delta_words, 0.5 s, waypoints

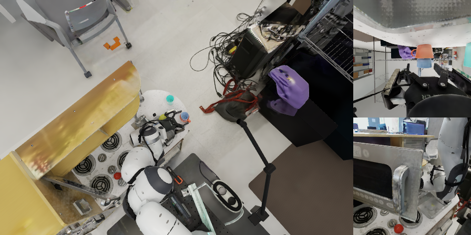R 45 1345 377, 84 31 45, -48 0 88, 81. Camera 1478, 0 96 27, 100 0 0

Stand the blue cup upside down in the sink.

R left 1 down 5 away 8 tipaway 1 ccw 1 tipright 1 close 65
